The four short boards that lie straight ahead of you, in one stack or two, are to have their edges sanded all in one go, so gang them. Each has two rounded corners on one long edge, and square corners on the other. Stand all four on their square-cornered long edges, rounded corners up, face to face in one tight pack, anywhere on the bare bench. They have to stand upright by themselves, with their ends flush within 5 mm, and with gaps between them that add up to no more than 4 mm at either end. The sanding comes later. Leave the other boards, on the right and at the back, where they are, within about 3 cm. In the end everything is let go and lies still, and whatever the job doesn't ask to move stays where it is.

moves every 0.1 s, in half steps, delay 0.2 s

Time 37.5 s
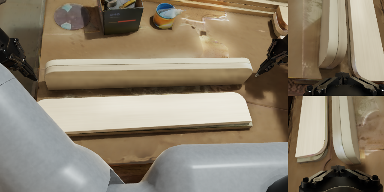C561 R609673365455581462489537592000e659567318 L449675347551583476512465407000e438552304

R501490472499498496500e499472486 L496496468498500501500
R499492483e492474496 L499498478
R499498483 L499498478
R497502477 L497500472501502502500
R497502470498500497500 L496500468
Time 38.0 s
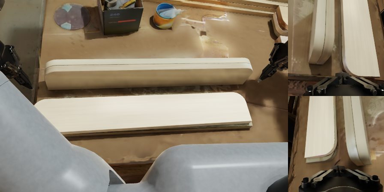C561 R608671359457582461489538592000e660562314 L447675341549583475512465407000e437549300

R497502472e495478494 L500498470498502501500
R496502475500498497500e492476493 L498500471
R500500477 L499500476
R500500480 L499498478501500502500
R498504484499500498500 L498500481
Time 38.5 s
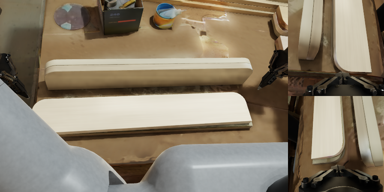C561 R607672353459582460489539591000e660559312 L446675334548584474511465407000e436546297

R496508485e490486503 L501500482
R497508487e488484504 L501502484
R500506487500498497500 L502502486e506494501
R500504490 L500500487500502500500e507492502
R498504491 L500500487
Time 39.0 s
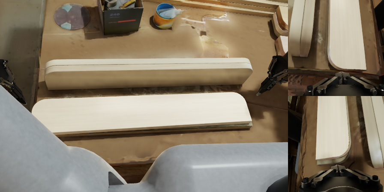C561 R606673348460582459489540591000e660557311 L445675330547585475512466407000e436544294

R500504493 L502500489
R500504493 L502500489
R500506493e490488503 L500500490498500501500
R501506492500500497500e488486504 L501500492
R501504492 L501500492
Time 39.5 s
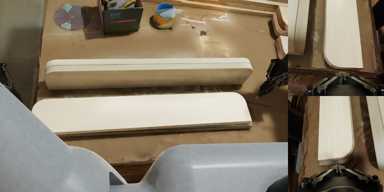C561 R606674346460582459489540591000e660556311 L445676327546585474511465407000e437543294

R500502493 L500500490
R500504493 L502502489
R501504494 L502502489
R502504493499500498500 L502500489
R501504494e489492506 L501500492501502502500
